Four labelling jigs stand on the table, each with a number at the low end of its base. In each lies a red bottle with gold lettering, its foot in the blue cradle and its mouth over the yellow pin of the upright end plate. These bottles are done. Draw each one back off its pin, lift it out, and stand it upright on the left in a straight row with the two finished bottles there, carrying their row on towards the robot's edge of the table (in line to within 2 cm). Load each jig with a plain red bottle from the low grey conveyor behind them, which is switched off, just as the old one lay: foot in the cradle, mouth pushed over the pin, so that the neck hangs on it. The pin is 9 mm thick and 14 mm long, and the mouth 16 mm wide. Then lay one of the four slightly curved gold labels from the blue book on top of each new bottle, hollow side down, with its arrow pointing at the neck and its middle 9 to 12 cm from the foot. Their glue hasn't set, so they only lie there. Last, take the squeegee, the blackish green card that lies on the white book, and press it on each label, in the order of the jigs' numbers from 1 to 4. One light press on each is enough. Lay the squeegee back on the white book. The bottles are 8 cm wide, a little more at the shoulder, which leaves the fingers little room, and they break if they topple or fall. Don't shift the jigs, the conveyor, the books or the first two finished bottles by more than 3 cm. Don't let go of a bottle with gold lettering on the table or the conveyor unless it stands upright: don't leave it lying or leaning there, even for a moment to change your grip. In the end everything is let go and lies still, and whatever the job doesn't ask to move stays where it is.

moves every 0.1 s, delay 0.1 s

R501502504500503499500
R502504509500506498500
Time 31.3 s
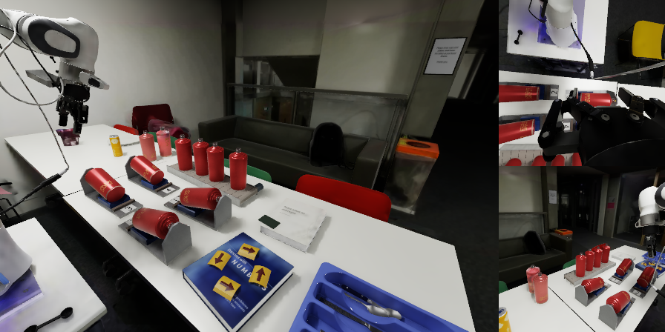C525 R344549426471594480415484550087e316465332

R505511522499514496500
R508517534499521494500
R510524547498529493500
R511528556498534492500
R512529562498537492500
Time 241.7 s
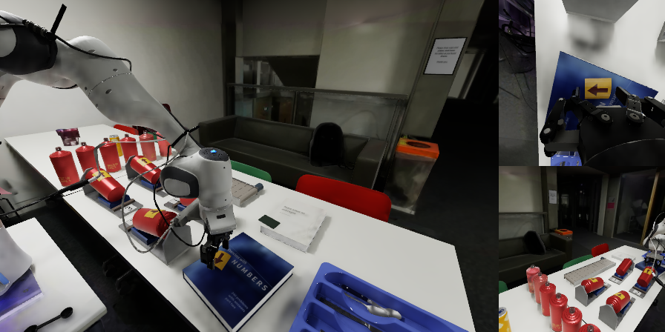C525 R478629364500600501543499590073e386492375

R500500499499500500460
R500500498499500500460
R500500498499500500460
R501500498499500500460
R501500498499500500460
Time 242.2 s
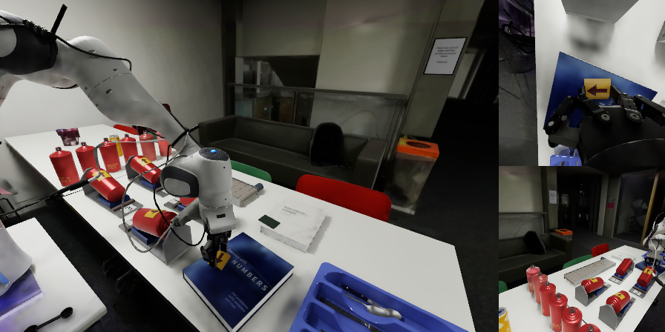C525 R478629365500600500542500591057e386492375

hold
hold
hold
hold
R500493500
R499484500
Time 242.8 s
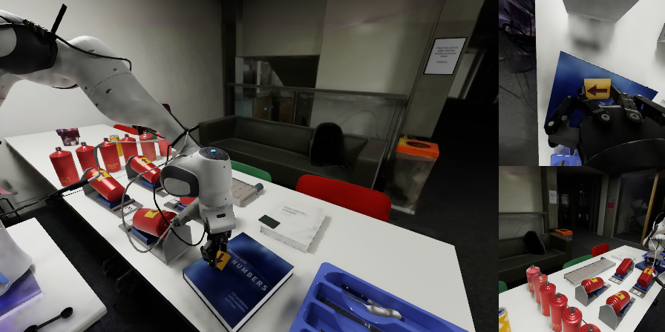C525 R478629364500600500542500591057e386492376

R496461504
R492440508
R485427518501496501490
R478422526500491501490
R471431538499483501490
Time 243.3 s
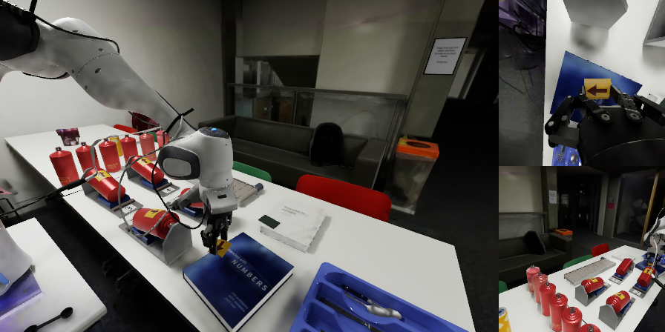C525 R479614366500600497539503592057e379485375

R467443546497477501490
R464460558495469501490
R462473565493463500490
R461485574492456500490
R461492579491451499490
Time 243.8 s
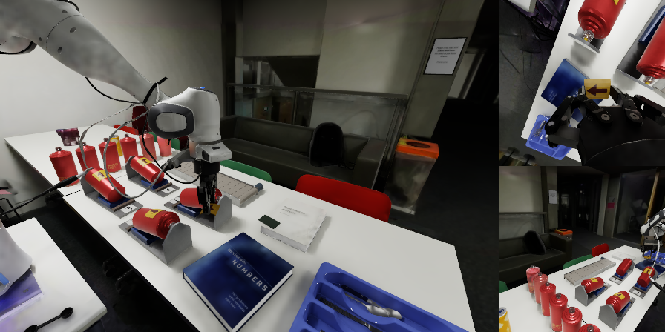C525 R470596383501600491511509599057e365475373

R462495581491448498490
R464495582492446497490
R469498577493448496490
R473500572494451495490
R480508558496459495490
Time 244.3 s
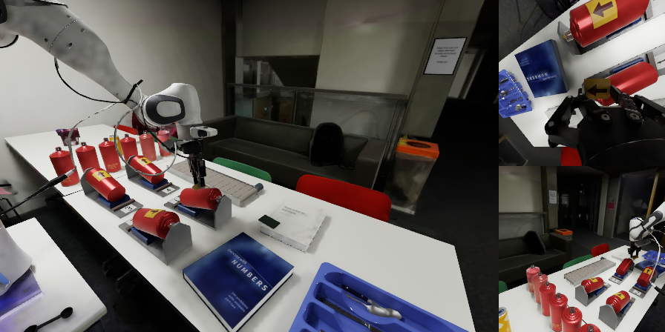C525 R456594414512597481450523583057e357473378

R486514548497465496490
R495521531498474497490
R503527520499482498490
R508526511500489499490
R510523507500493499490
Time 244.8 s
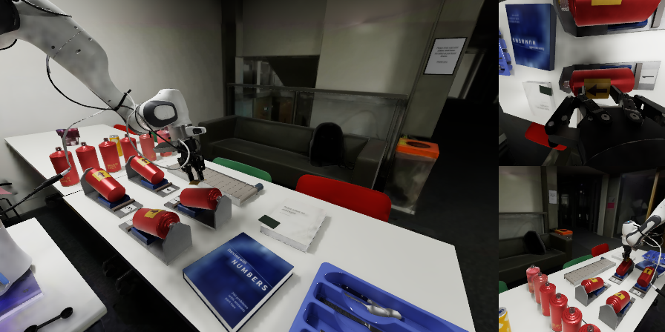C525 R450599431524595482422530555057e355474382

R509515506501495499490
R508508505501496499490
R508503505502497500490
R507501505502498500490
R507501506
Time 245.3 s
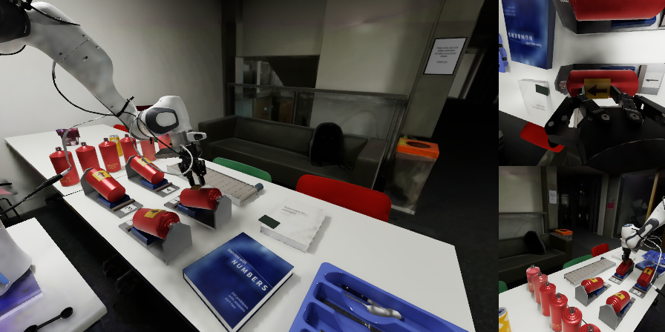C525 R451604431525595482420531552057e357476385

R506501507
R505501506
R504501505
R503502504
R501502504
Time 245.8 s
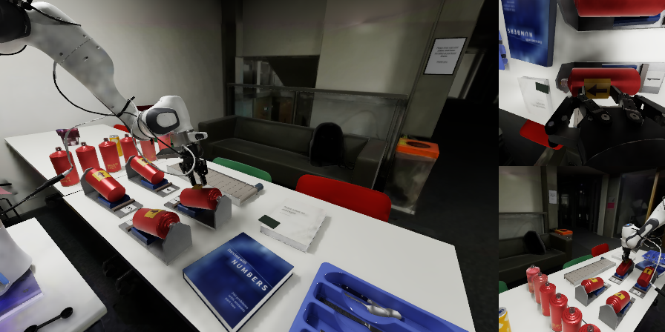C525 R452604432526595484419530551057e357476385

R500502503
R500501502
hold
hold
hold
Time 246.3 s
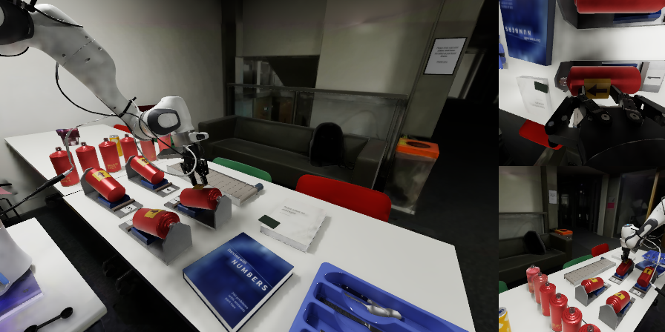C525 R453604433525595484419530551057e358477385

hold
R499502498
R500505497
R500507496
R501510496
R501508497
R501508498
R501508499
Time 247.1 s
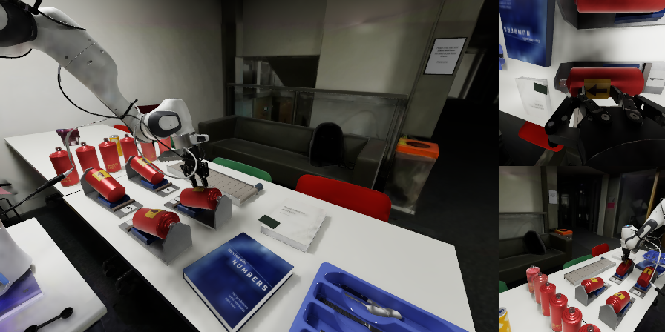C525 R453607432525595484419530551057e359477386

R500506499
R500504500
R499502500
R499502500
R499502500
R499502500
R499502500
R499502500
R500503499500499500514
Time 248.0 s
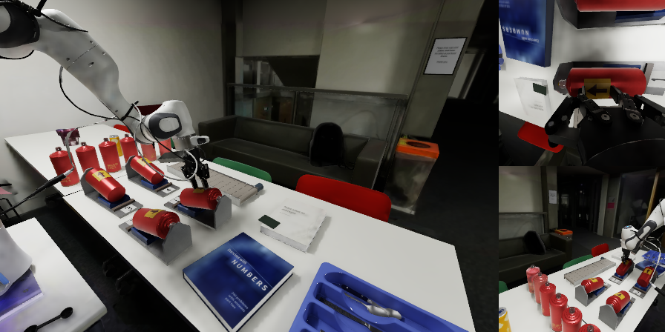C525 R453608432525595484419530551057e359478387

R500503499500499500505
R500503499500500500505
R499503499
R498502499
R498502499
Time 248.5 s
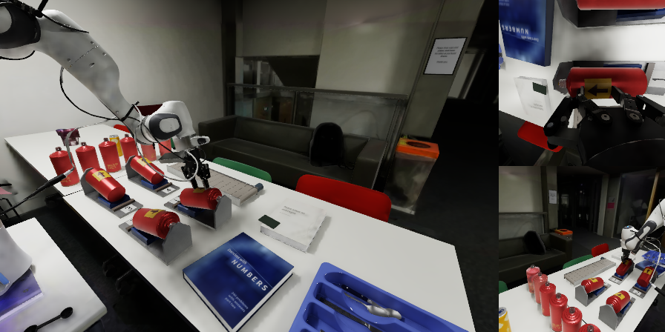C525 R454608432526595484419530551061e360478387

R498502499
R498502499
R498502499
R498502499
R498502498500500500506
R499503498500500500506
R499503498500500500505
R501501498
R501501498
R501501498
R501501498
R501501498
R501501498
R501501498
R500500498
R500499499
R500497499
R499494499
R498486500
R496478501500499500500
R502466500499494501500
R508454499498490503500
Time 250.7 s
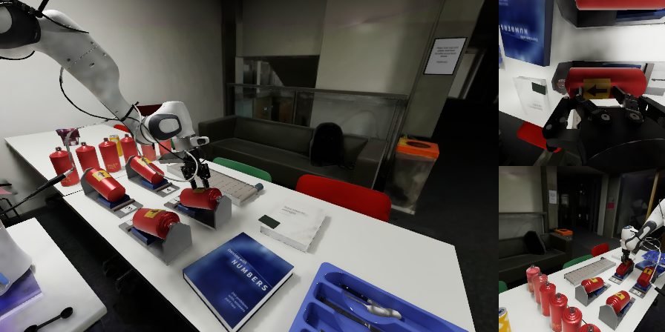C525 R453608432525595484419530550068e360478387

R524451492495481505500
R539453487494474507500
R561465479492465510500
R576478474490459511500
R590489472488454511500
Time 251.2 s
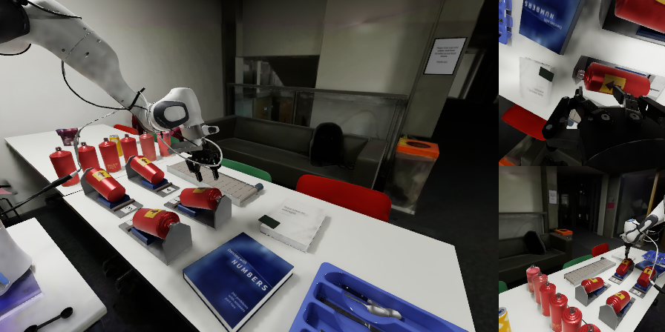C525 R462597429523596486408526528068e361476382

R599498473486451511500
R601504476484450510500
R602506480484449509500
R595511485485454507500
R589514488486459505500
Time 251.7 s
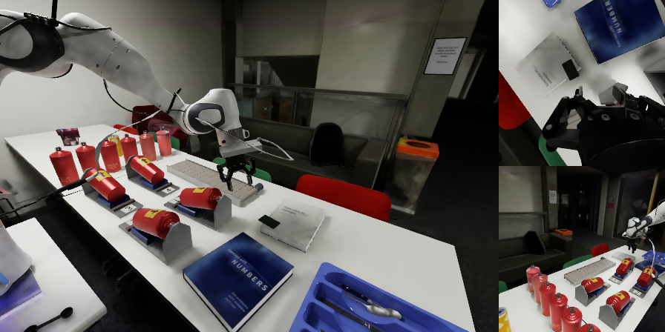C525 R498597412520597484409512460068e381491381

R576523493488468503500
R565529496490474501500
R551538502492483500500
R540543505494489499500
R530542506495494499500
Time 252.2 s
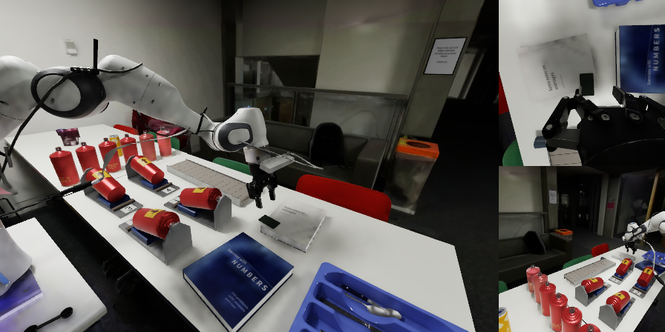C525 R519611407521596482429502430068e397513380

R523538506496497499500
R517524504497498498500
R513512503497498498500
R511498502497498498500
R511488503498499497500
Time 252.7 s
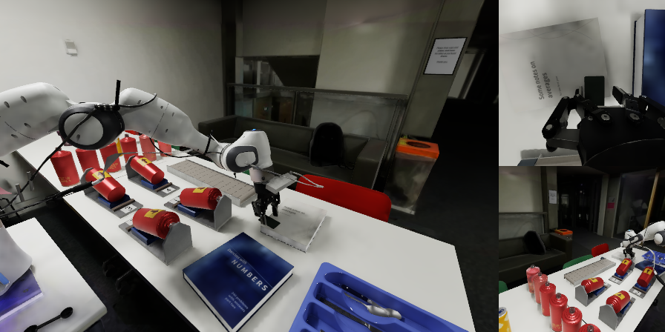C525 R523629408520596481431500428068e403530381

R510484502498499498500
R509484501498499498500
R508485501497499498500
R506487501497499499500
R504489501
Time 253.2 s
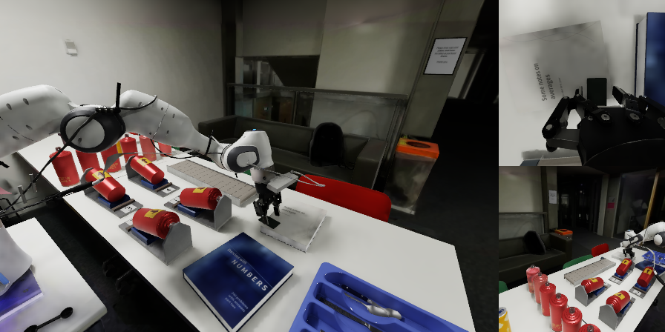C525 R525627408522596480431501427068e403532381

R503493501
R502497500
hold
hold
hold
